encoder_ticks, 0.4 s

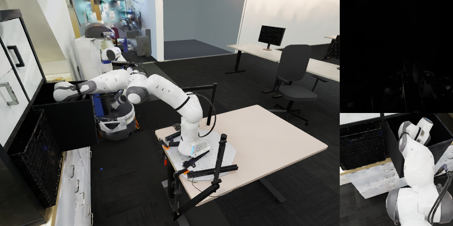R joints -21 53 -12 -58 31 100 -39, 698 -256 68, 4 39 -92, -3 92 39, 10. Camera 471 783 791, -33 -78 -53, -92 39 0
1812,2653,1916,1387,2406,3185,1607,10

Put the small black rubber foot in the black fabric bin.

1811,2655,1916,1395,2406,3182,1609,0
